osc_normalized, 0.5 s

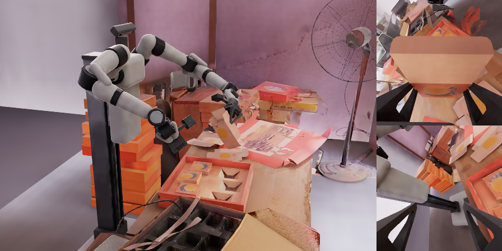R 313 -219 214, -36 87 -35, 65 -3 -76, 89. L 481 15 203, -4 -84 -54, -79 36 -49, 80. Camera 906 -1661 824, -32 88 -34, 94 34 0

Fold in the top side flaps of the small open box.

[0.034, 0.016, 0.069, 0.233, 0.133, -0.151, -0.99, -0.087, -0.017, 0.109, -0.430, 0.324, 0.167, -0.70]
